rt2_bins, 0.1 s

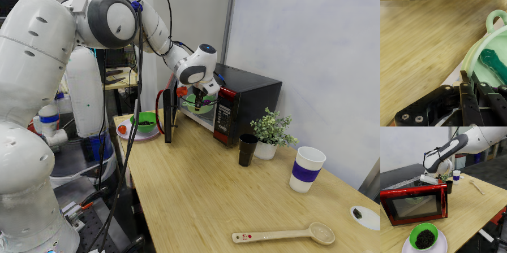R 736 204 147, 21 35 -91, 72 58 38, 6. Camera 56 -472 596, 59 63 -50, 74 -68 1

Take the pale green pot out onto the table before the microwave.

0 123 124 130 123 127 141 255
